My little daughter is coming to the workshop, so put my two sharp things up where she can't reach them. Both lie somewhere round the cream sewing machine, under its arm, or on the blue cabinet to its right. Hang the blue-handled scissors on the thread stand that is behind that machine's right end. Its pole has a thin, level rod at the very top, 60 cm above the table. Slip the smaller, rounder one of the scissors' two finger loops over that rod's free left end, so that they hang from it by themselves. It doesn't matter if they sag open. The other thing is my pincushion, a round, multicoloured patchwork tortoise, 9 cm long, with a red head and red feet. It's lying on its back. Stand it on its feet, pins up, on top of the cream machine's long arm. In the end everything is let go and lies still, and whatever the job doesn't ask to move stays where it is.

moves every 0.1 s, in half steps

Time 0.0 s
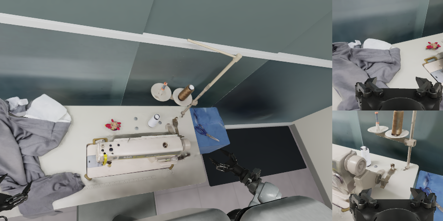C557 R653726316450554568581502558090e646706190 L435727276513555582599501484090e486702158

R510512514499496497489
R523526526495492496489
R539542548492486493483e599462539
R550554562489482488488e623444555
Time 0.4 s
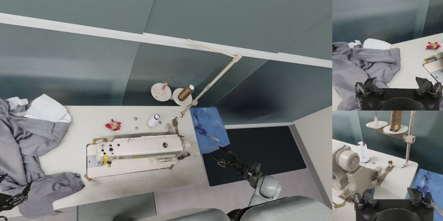C557 R657731321448557564579501562077e654703194 L435727276513555582599501484090e486702158

R561572572484478484483
R567574582484476484488
R569572589486478485482e609432622
R568570590486480485488e596422629
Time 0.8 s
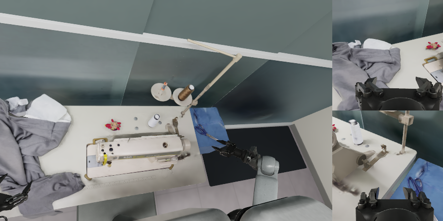C557 R671748338445569548567501574055e677692217 L435727276513555582599501484090e486702158

R569574580484482483492
R565566581488484484500
R552560575493488489500
R544552568494490492500e502472622
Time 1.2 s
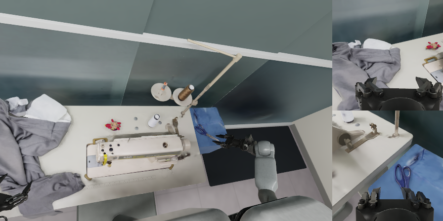C557 R682762352447577536558502582050e685683241 L435727276513555582599501484090e486702158

R524526543497494495500e500478573
R514500521
R504496508
hold
